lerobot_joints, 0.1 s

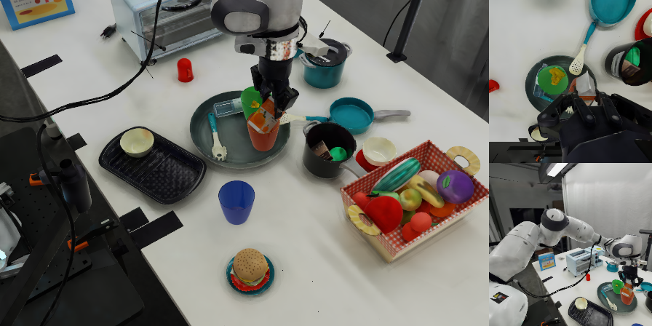R joints 38 55 -56 -94 48 119 144, 661 -88 112, -4 -4 -100, 5 -100 4, 38. Camera 102 -756 982, 37 51 -78, 81 -58 0
{"j1.pos": 38.0, "j2.pos": 54.7, "j3.pos": -56.5, "j4.pos": -93.9, "j5.pos": 47.9, "j6.pos": 118.8, "j7.pos": 144.2, "grip.pos": 44}

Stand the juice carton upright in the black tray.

{"j1.pos": 38.2, "j2.pos": 54.6, "j3.pos": -56.5, "j4.pos": -94.2, "j5.pos": 48.0, "j6.pos": 119.5, "j7.pos": 144.2, "grip.pos": 43}
